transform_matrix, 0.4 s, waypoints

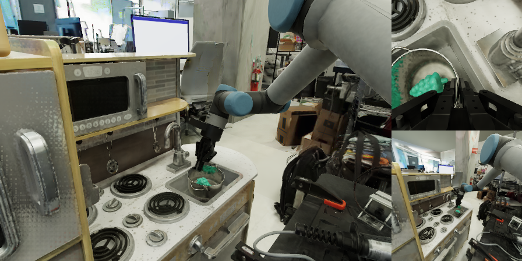R 732 -204 37, 6 41 -91, 91 -40 -12, 6. Camera 225 394 466, 62 -70 -35, -74 -67 3
matrix: 0.417 0.907 0.059 0.732 0.818 -0.402 0.412 -0.204 0.397 -0.123 -0.909 0.037; gripper: 0.006

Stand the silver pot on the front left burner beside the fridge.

matrix: 0.416 0.907 0.061 0.732 0.818 -0.403 0.411 -0.204 0.397 -0.121 -0.910 0.078; gripper: 0.000
